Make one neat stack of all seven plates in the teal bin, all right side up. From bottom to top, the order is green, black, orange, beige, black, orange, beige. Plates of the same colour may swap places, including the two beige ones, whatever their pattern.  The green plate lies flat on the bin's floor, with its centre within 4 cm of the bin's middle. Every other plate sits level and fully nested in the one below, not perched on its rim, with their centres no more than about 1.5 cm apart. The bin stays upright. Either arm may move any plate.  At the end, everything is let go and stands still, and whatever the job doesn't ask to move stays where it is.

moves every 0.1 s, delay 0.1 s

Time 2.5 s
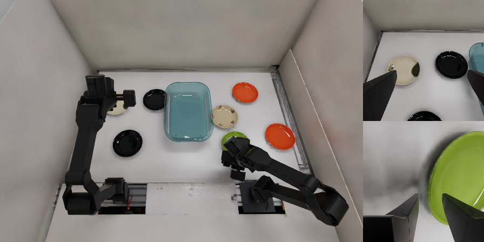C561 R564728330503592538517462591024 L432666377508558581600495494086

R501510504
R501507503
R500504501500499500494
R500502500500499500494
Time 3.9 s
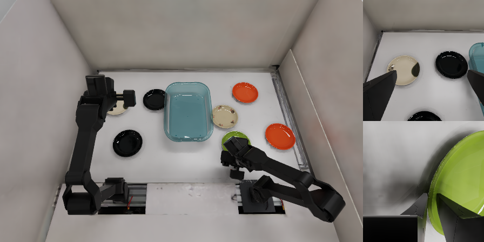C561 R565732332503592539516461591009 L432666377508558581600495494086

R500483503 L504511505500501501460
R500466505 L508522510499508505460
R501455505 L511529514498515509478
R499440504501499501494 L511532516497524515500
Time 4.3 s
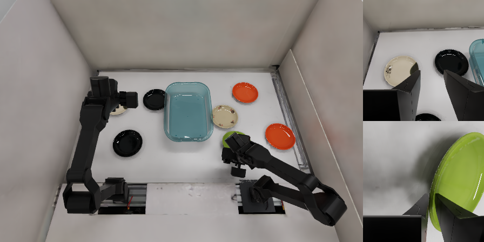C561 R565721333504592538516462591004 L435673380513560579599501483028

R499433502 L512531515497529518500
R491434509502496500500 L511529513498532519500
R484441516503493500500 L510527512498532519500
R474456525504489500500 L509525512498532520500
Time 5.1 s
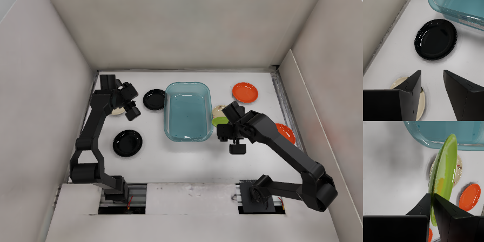C561 R549688348493590544496456590002 L443695388535577553545536418027

R448498551506484501498 L508524510498532521500
R448502552506485501498 L508526511499532520500
R448504552506485501498 L508527511499532520500
R450509548505489501498 L509531513499532520500
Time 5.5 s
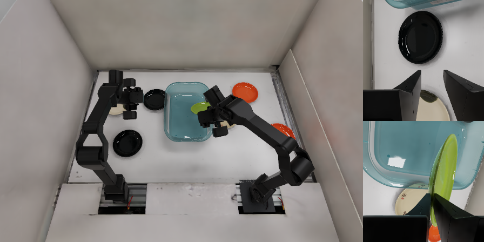C561 R525689371481586548475449582002 L447707392531589534487539409027

R453514546504492501498 L510535513499531520500
R462522538503495501498 L509538513500523515500
R469528531502497501498 L508537512500516510500
R482527518 L506528508500507505500
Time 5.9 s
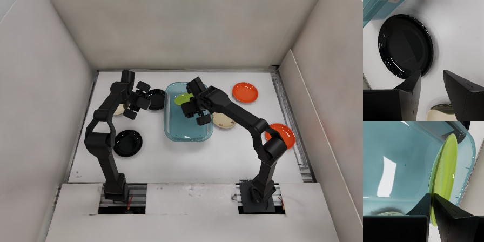C561 R511697384476584548469446578002 L450719396522594524452532419027

R491521509 L503520504
R497510503 L501509502
R499502502 L500504501
R500498501
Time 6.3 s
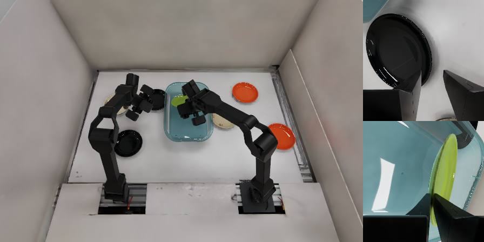C561 R508705388476584548468446578002 L451726397520595524447531421027

R499497500
hold
R499498500
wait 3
R502505497 L500501500
R503512492 L501503501
R504518489 L501507502
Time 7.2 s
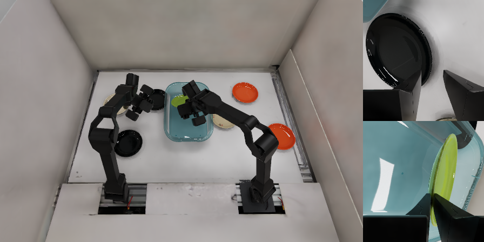C561 R508706386476584549469446578002 L451727398520595524447531421027

R504520488 L501509503
R504519489497500499498 L502510504
R504518491494500497498 L502511504
R503517493490500496498 L502511504
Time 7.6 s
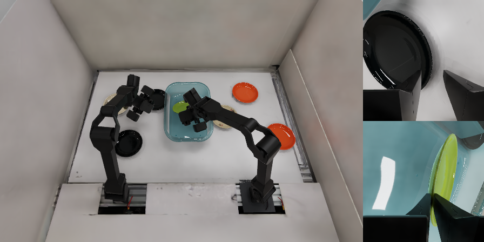C561 R510713382477586546468449580002 L451731399520595523447531421027

R502517493488500495498 L503510504
R503517494487500495498 L503508503
R503519494487500495498 L502507504
R503518495487500495498 L502506503500500499495
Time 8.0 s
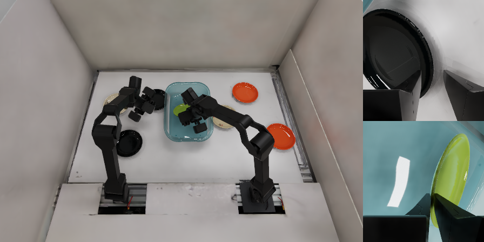C561 R510718381482592534465462586003 L452734400520595523447531421027

R502518495487500495497 L502506503500500500495
R502518496488500495496 L501505502501500500495
R502517496489500495495 L501504502
R502515497491500496494 L501504501
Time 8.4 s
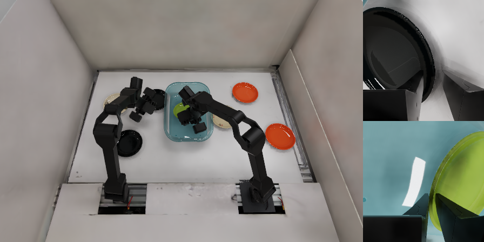C561 R510724380488598519464478591006 L453736401520595524447531421020

R501512497492500497494 L501503501
R502510498493500497493 L501502501
R502509498494500497493
R501507498497500499493 L501500501499500500496
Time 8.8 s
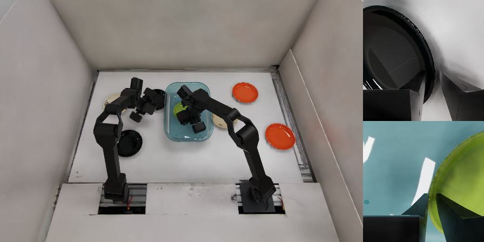C561 R510728380492599509464488592008 L453737401520595524447531421018

R501505499 L500501501
R501504499499500499514 L500500501500500500483
R502504499499500499514 L500501499500500500489
R501504498498500499513 L500501500500499500492
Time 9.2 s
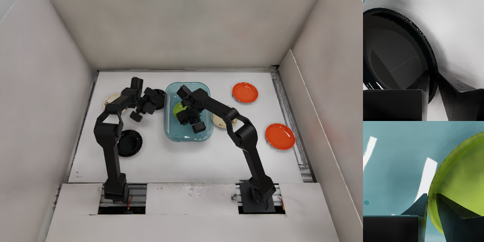C561 R511729380493599508464490593017 L453737402520595524447531421008

L500502499499499500493
L500502499499500500493
hold
hold
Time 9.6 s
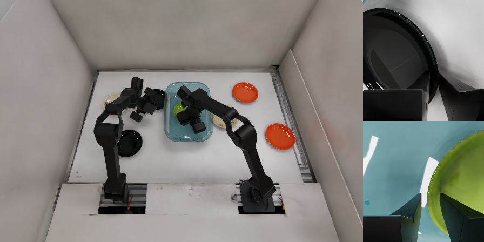C561 R511730379493600507464491593021 L453737402521595524447531421008

hold
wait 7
R501491500500500500506 L495493500
R501483500501500501506 L490485500
R507470502 L483470503
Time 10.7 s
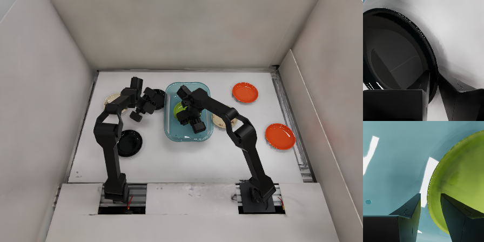C561 R511728379493600506464492593025 L452736402520595523448531420008

R511461504 L480458502
R521458507 L486441502502497500494
R530460511 L493430501503494499500
R543467516503504501500 L507429498504489499500
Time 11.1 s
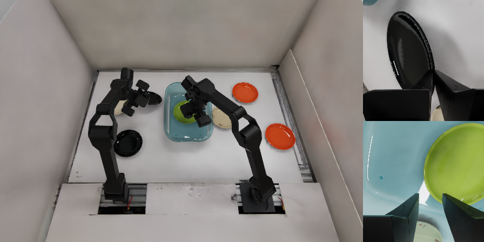C561 R517713381493599507464491593027 L445719402519595523450530419002

R551473519505508502500 L517433496505486498500
R559482522507514502500 L531449494505489498500
R564487524508518503500 L538461492505493498499
R566494526510515502500 L551478490505495498499
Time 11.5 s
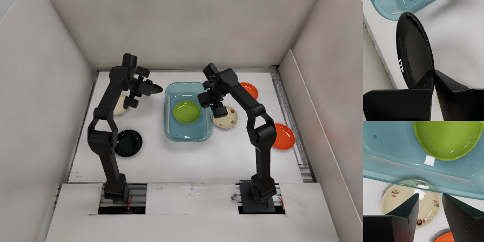C561 R538703390491598515477483596027 L454697400517594531464535414002

R567498526511511502500 L559488488506495498499
R566504526510511500500 L567498486506498497499
R566506526510514500500 L569501486506501497499
R563513524509513500500 L569507487505503497499
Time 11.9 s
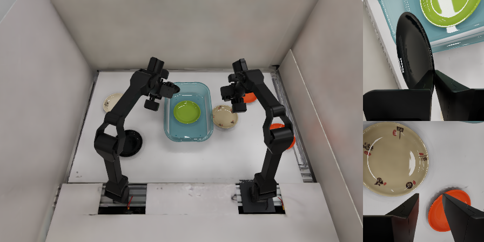C561 R565703400494595530495469595027 L478694395517591538468541415002

R559519522507509499500 L567512487504503497499
R545528518504504499500 L554521489503501497499
R531535513 L542527492502498498499
R516532507 L523525497
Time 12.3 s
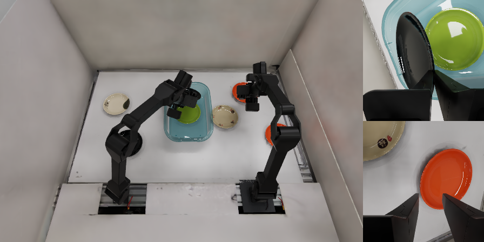C561 R586712408498592539505462592027 L503702390521589541467546417002

R507524503 L511521499
R502511501 L502508501
R501504500
L501496501
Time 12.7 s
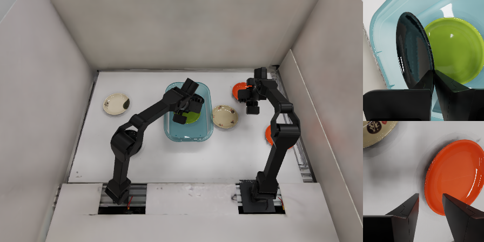C561 R589720409498592538505462592027 L507710389520589541469546417002

L501496501
L501496501
L502496500
L501498500
hold
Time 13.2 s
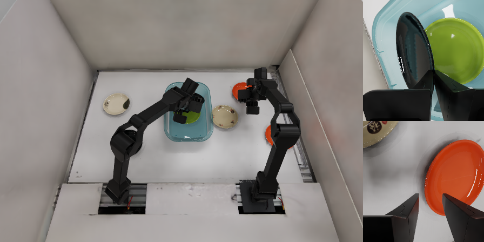C561 R589720409498592539505462592027 L507709390521588542469546417002

hold
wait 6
R500502501 L497506495
R502503501 L494511490
R503506502 L491516488
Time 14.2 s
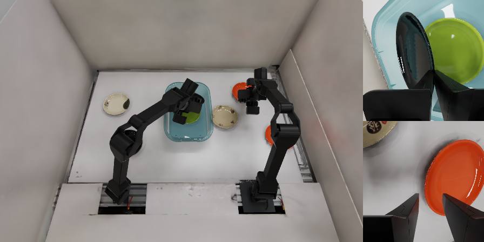C561 R589720409498592539505461592027 L506710389521588542469547417002

R503509502501501500500 L491517487
R503512502 L493518488498500501499
R503513503 L496518489496500501499
R502512504 L498516492492501503499
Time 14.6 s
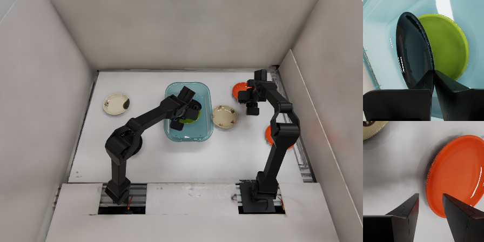C561 R591724410498592540506461592027 L503717384520589541468545417002

R501511505499499499500 L497517492489500504499
R501510504 L498516493487500504499
R500508504 L497518493487500505499
R501507503500500500494 L497518493487500505499
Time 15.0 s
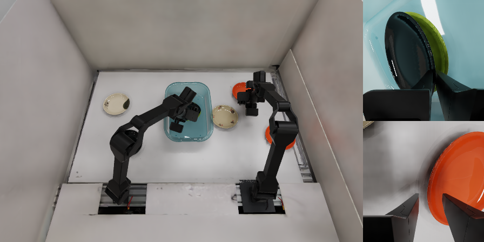C561 R591728412498592539505461592027 L502724380515596525466529411003

R500506503500500500494 L498518493487500505498
R500505503 L498516495488500504497
R500505502 L498515496489500504496
R501504502 L499514496490500504496
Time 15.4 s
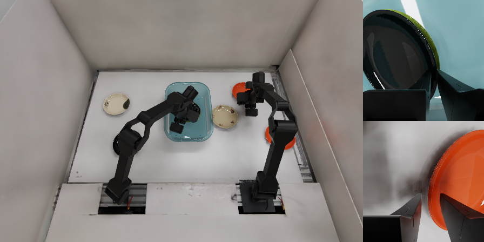C561 R591731413498592539505461592021 L501729378509599510465513407006

R500504502 L499513497491500503495
R500502502 L499510497493500502495
R501502501 L498507498494500502494
R501501500500500500493 L499505498496500502494
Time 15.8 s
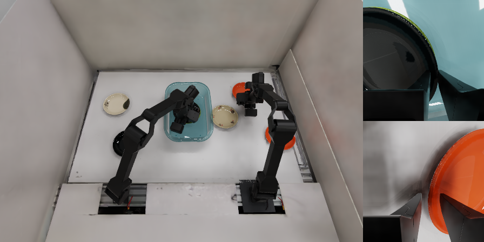C561 R591732413498592539505461592021 L501732377506600501464504407007

R500501500500500500493 L499504499
R500500501500500500484 L499503499500500500516
R500501500500501500488 L499503498500500500516
R500501500500500500492 L498503499499500501514
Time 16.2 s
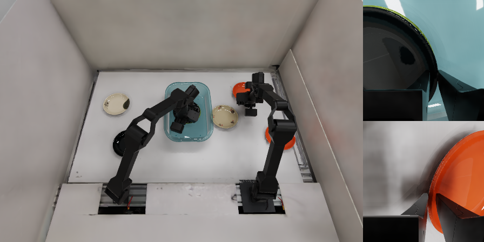C561 R591732414498592539505461592008 L501734377505600499464501407025

R501501499500500500492
R500494501500500500492 L500492500500500500505
R500488501 L500483500500500499506
R500475503 L500468499
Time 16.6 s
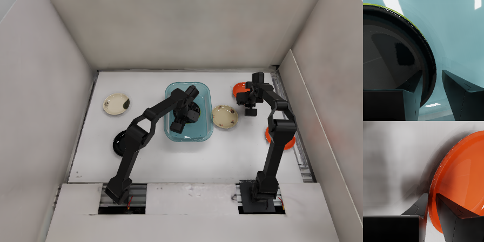C561 R591730414498592538505462592008 L500731377505600498464500407027

R499465504 L500456499
R500452503501500500494 L495447496501501500500
R500445501501501500495 L490443493501502500500
R496441499 L479452486501504499500
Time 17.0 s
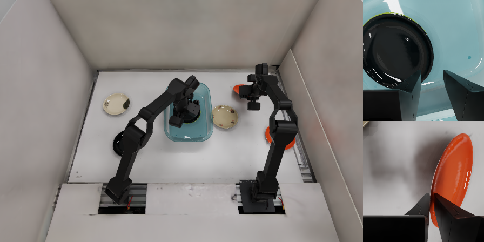C561 R591713415498592539505461592003 L499711376505600499463501407027

R491444497502501500500 L471460481502506499500
R479451493503500500500 L460475474503507498500
R471457491503499500500 L454483469503507498500
R458469488503495500498 L446494465504507497500
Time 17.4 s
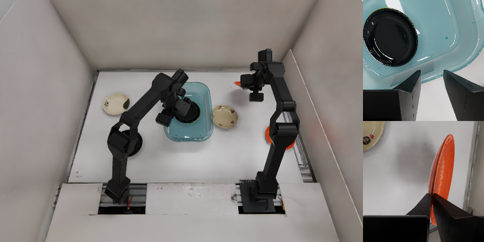C561 R586695413499591541505459591002 L487699368508600501457505410027

R451477486504492500498 L443499464505507496500
R445487484504491500498 L441502461505507496500
R442495483504492500498 L441501461506508496500
R441498484505492500498 L441501461507506497500
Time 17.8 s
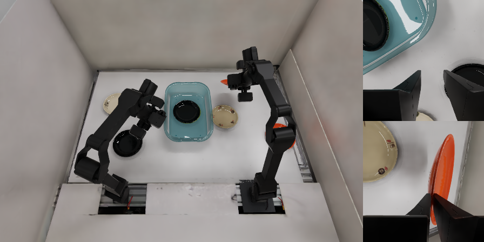C561 R566687407494589544496455589002 L463698353514599507449513415027

R441500484505492501498 L441502462507503497500
R440501483504488501498 L441502462507492498500
R439503483504484501498 L440501461506482498500
R440505484504483501498 L449506467505483499500
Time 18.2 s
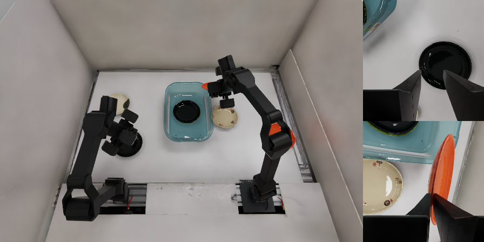C561 R541688400487587548483450585002 L439698338517597518453524415027

R441506483504484501498 L457511472504488500500
R444510484503490501498 L470529480503497501500
R447515485502495501498 L479546486503502500500
R459520489 L490555494502504500500
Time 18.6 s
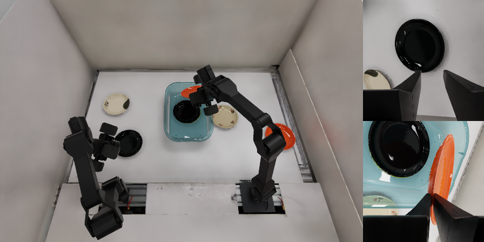C561 R518692392477584548468447578002 L423705328515596525465529411027

R467521492 L497555498501503500500
R483520496 L500540500
R492517498 L500528500
R498508500 L499512501
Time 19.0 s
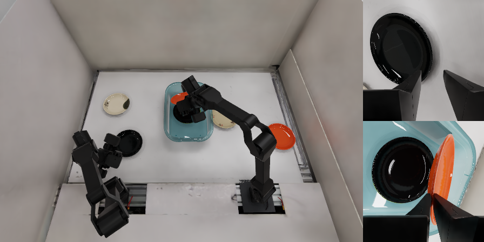C561 R507700389476584548468446578002 L422724327516595526462530413027

L500504500
R499498501
hold
hold
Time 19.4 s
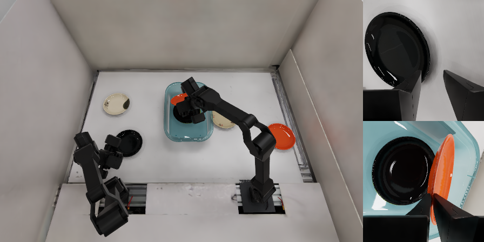C561 R507702389477584549468446578002 L422726327516595526462530413027

R502505496
R504511491
R505518488
R505520488
R504520489496500499498
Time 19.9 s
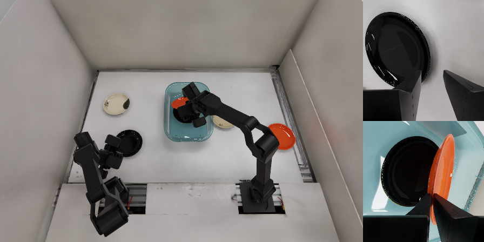C561 R509708385477584549468446578002 L422726327516595526462530413027

R504520490493500498498
R503518491490501497498
R504521491487500495498
R503521492486500494498
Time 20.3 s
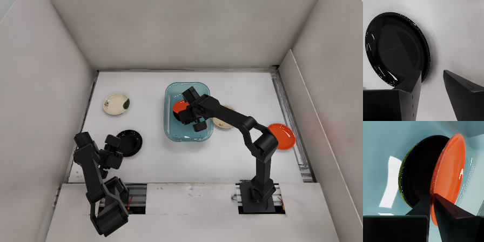C561 R510715382481590538467457584003 L422726327516595526462530413027

R503521493487500495497
R502520493488500495497
R502519494488500495496
R501516496490500496496
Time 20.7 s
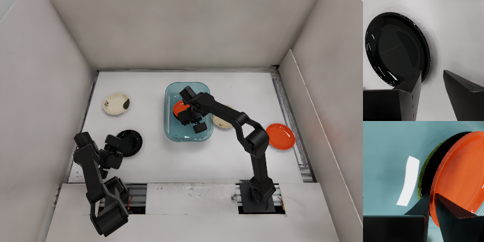C561 R511721380486596525464472589005 L422726327516595526462530413027

R501514498491500497496
R501511499493500497495
R501509498494500498495
R501506498496500499495
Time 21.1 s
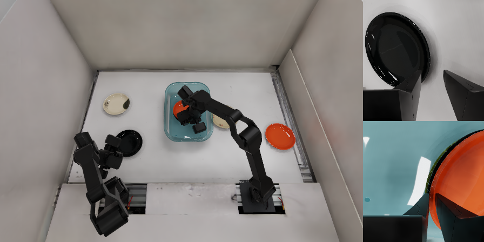C561 R511726380491599514464483592006 L422726327516595526462530413027

R501504499
R500503500499500499517
R501502499499500499517
R500503499499500500515
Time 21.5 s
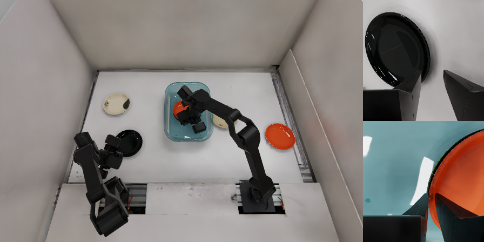C561 R511727379491599512464486592016 L422726327516595526462530413027

hold
R501492499500500500504
R502483499500500500505
R507469498
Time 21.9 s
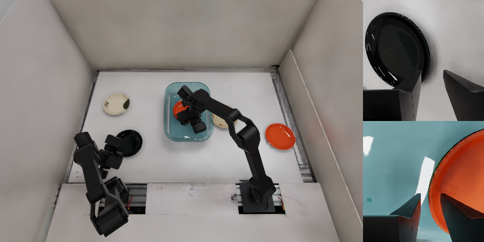C561 R511726379492599511464487592025 L422726327516595526462530413027

R514460497
R527458494502499501500
R537463491
R551474489505502502500
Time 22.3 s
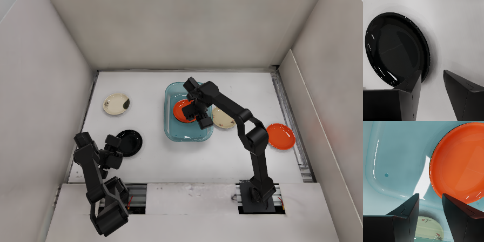C561 R521709377491599513463485592027 L422726327516595526462530413027

R559480487507504504500
R564490487510502504500
R566494487512499504500
R559509489510501503500
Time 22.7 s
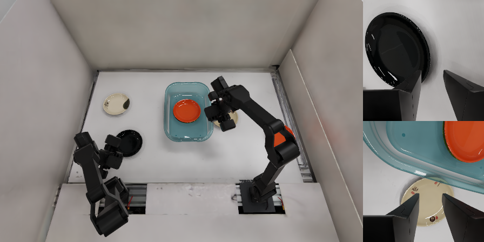C561 R546703372486596526467471590027 L422726327516595526462530413027

R550518491509504502500
R534534493506502501500
R522543496505498500500
R509537498502498500500
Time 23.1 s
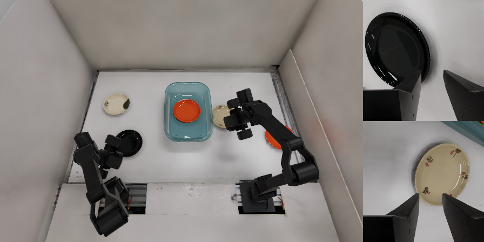C561 R561712369485593534470463588027 L422726327516595526462530413027

R504526499
R500512500
R500505500
hold
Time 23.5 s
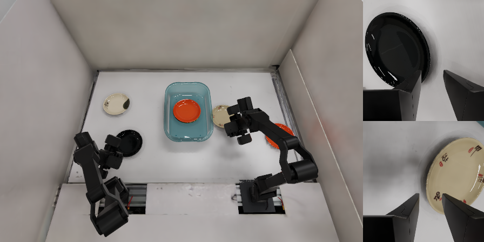C561 R563721368484592535469461587027 L422726327516595526462530413027

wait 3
R501506503
R502513505
R500519507
R498522507
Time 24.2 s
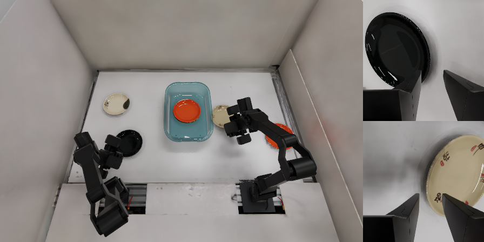C561 R563725370484592535469461587027 L422726327516595526462530413027

R498519507500500500493
R499515505500500501493
R499510504
R499507502
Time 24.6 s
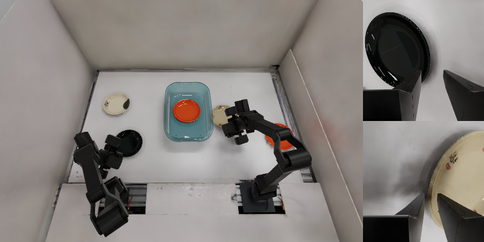C561 R562731372483592535469461587018 L422726327516595526462530413027

R500504501499500500494
R500502500499500499494
R500501500500500499485
R501502499500500500488
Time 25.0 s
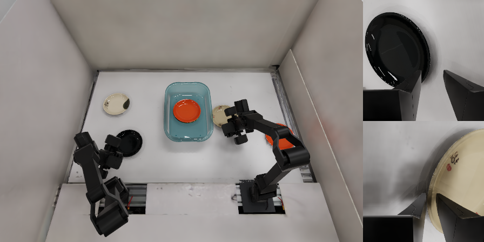C561 R562732373483592535469461587011 L422726327516595526462530413027

R501501500500500500492
R500501499500500500492
R504494500500500500492
R507486500
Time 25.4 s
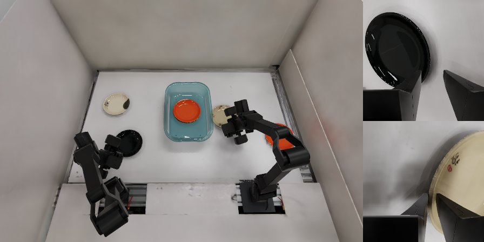C561 R562732373483592535469461587009 L422726327516595526462530413027

R512469504
R514459503
R509442503501502500494
R504434501501504500500
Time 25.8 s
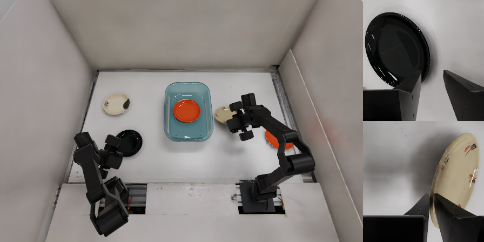C561 R567719373483592535469461587004 L422726327516595526462530413027

R493433502503506501500
R485437505504507501500
R471452507504504501500
R463464510505500501498
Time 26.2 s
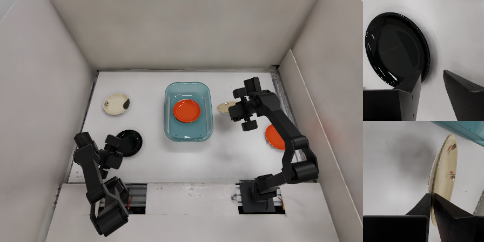C561 R563694375485591539476458588003 L422726327516595526462530413027

R451481513505497502498
R444490515505497502498
R436498518506495502498
R433502519506493502498
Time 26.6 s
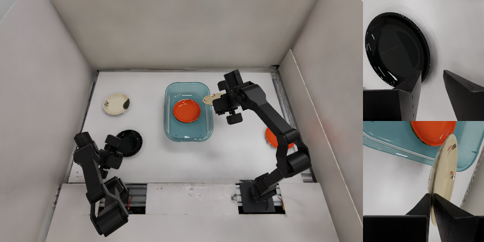C561 R543687380483588544474453584003 L422726327516595526462530413027

R432506519505494503498
R433510518504495503498
R445518516503498502498
R456524513
